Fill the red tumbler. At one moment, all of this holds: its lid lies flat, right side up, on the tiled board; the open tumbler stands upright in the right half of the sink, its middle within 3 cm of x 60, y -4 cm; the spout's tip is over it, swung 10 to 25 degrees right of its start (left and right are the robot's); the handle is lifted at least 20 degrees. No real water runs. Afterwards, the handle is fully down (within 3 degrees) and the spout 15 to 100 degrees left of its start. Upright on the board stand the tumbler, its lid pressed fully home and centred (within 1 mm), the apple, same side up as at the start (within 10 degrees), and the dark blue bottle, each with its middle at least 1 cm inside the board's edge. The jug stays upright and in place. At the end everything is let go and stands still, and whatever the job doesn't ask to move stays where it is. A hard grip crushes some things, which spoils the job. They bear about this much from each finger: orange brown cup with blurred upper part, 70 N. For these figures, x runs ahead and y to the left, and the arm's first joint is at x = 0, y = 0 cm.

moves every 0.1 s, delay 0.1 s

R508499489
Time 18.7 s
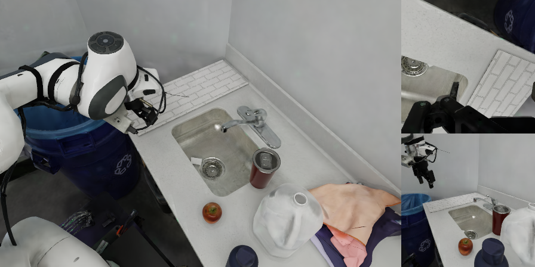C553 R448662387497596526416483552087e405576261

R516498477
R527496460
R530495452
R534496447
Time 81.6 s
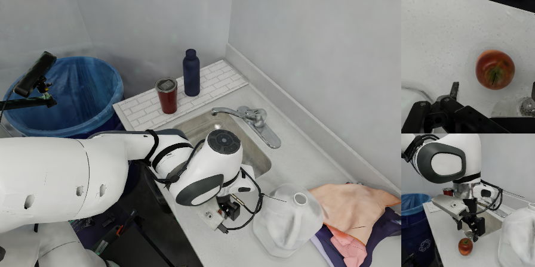C553 R508698326499600500428500570087e420573274

R498540503
R501530501
R500521500
R500507500500500499460
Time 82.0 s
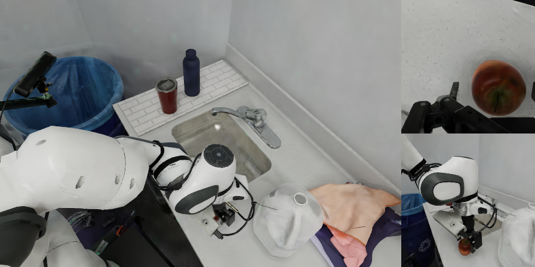C553 R507713327499600499429500570087e428573281

R499501500500500499460
R500500500500500499460
R499500500500500500460
R499500500500500500460
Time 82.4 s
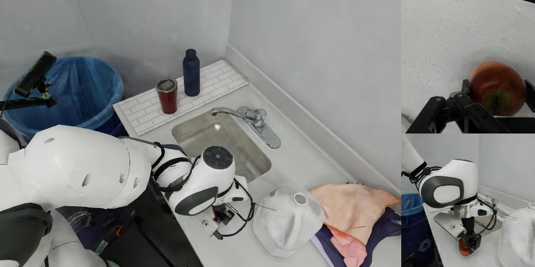C553 R507714327500600499428500570062e429573282

R499500500500500500460
R499500500500500500460
R499486501500500500460
R498472502
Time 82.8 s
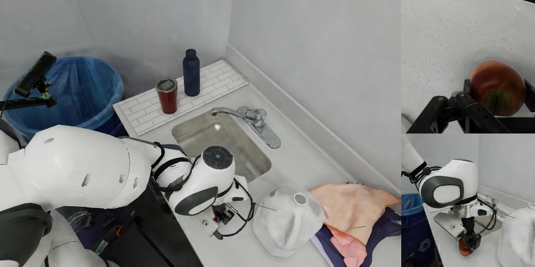C553 R507713327500600499428500570062e428573281

R493466512
R487472521
R477489539500501500490
R472496549
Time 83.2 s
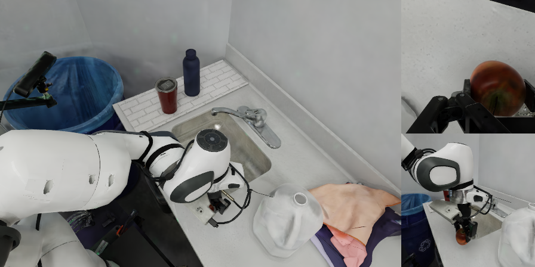C553 R503703333500600499429500570062e422573277

R467499556500502500490
R469500556
R470500557
R469499557500502501490
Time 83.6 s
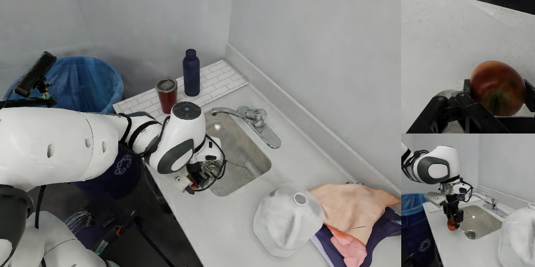C553 R488702355501600499430501571062e422573281

R468499557
R468499557
R468500557500502500490
R468499557
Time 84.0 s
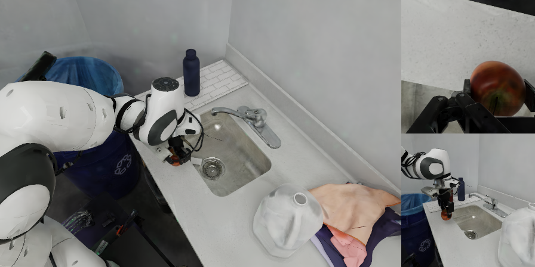C553 R472703381500600499431501573062e425574292

R468499557
R469499557500501500490
R470499557
R469499557500502500490
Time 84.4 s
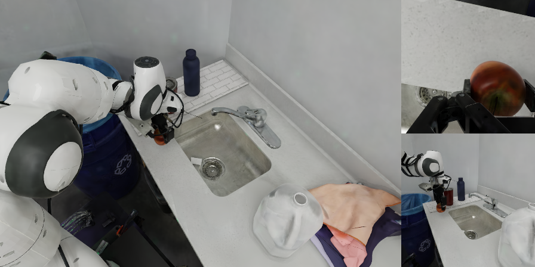C553 R459703401500600500432500574062e428576303

R469499557
R469499558
R470499557499501500490
R470499556499502500490
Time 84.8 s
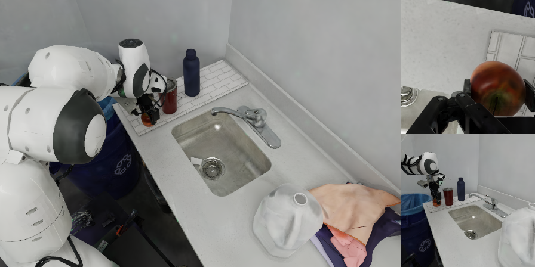C553 R443703426500600500434500575062e431584319

R477504544
R483509533
R494517516
R499521507
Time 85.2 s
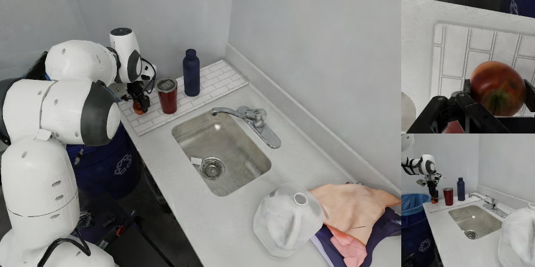C553 R435707440500600499435501576062e432591330

R501519502
R501513502
R500504502501501500525
R501500502501501500525
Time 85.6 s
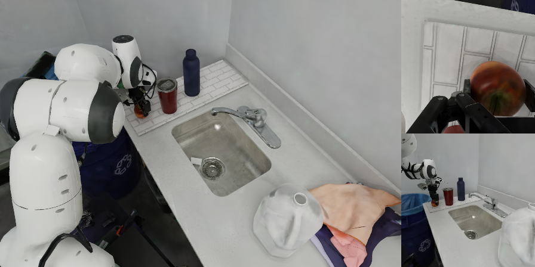C553 R435713440500600499435501576062e433593333

R501499501500500500525
R501499501500500500519
R501499501500500500510
hold
